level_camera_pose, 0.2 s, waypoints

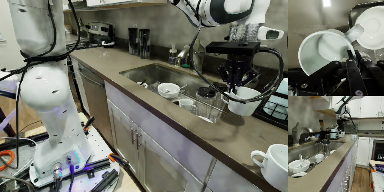R 321 237 445, 8 99 -9, -52 12 84, 7. Camera 349, 0 50 87, 100 0 0
R580559361508599491448512584007

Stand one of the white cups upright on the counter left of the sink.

R575556365507599489447513584000
